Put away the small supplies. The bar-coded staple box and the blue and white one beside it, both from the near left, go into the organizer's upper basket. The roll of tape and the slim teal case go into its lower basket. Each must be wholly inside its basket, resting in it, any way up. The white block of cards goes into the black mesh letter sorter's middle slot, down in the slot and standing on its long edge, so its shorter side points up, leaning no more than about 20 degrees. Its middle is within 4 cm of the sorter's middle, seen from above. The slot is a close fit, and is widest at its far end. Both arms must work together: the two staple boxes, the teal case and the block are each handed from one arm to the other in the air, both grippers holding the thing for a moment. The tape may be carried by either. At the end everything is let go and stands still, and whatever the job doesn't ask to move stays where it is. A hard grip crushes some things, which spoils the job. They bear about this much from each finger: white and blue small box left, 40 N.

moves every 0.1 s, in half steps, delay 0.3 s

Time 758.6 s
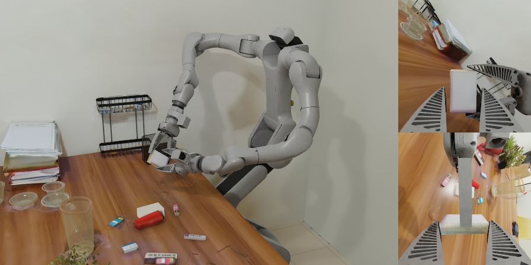C520 R453693685468574442438437454105e497592810 L458693679426521564531425559077e601648629

R449508601521510488500 L574496437
R443506618526512486500e511490523 L570502440
R444506626530514483500e509494516 L565504445
R442510632530516483500 L550502456
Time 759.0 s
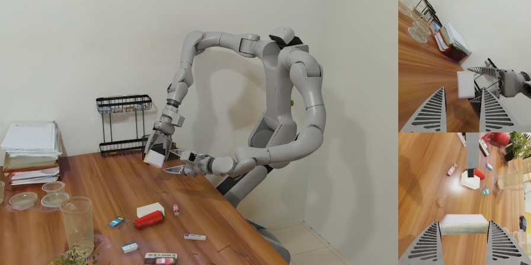C520 R446697700471582451433446450105e499590814 L469690668426520564531425559077e610644625

R444510631530514483500 L541502464
R443508628530514483500 L528502476
R446508627530514483500 L519502483
R449510624530514481500e486518469 L507500492
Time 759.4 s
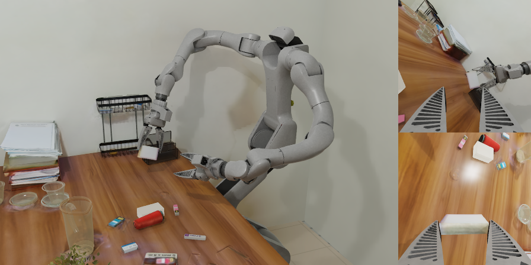C520 R436699726479594472422466448105e499588815 L479690658427521565531425559077e617640622

R451510625530512481500e483528460 L503500497
R463520610527510484500
R469516593524508487500
R481510559515504493500
